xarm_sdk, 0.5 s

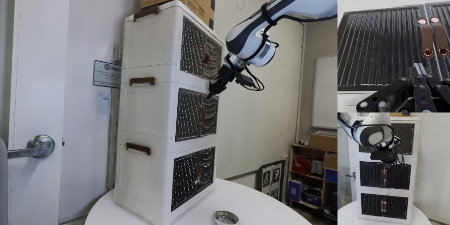R 763 -74 498, 60 13 -79, -21 98 0, 0. Camera 154 571 440, 82 -57 -2, -57 -82 6
arm.set_servo_cartesian([763.0, -73.8, 498.1, -179.8, 37.5, -167.5])
arm.set_gripper_position(0)

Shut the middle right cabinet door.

arm.set_servo_cartesian([692.2, -92.8, 526.0, -180.5, 37.6, -167.4])
arm.set_gripper_position(470)
